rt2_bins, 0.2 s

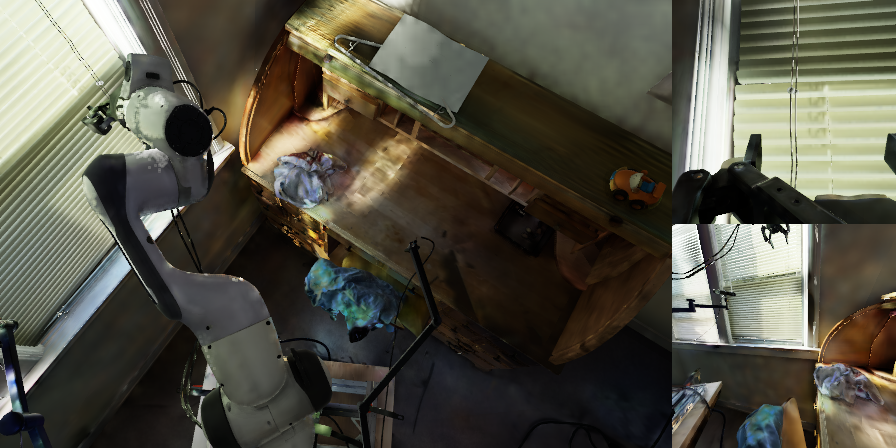R 548 360 932, 48 70 -53, -82 57 0, 88. Camera 88 -115 1666, 32 3 -95, 10 -99 0

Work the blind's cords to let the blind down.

0 128 129 128 128 128 128 1
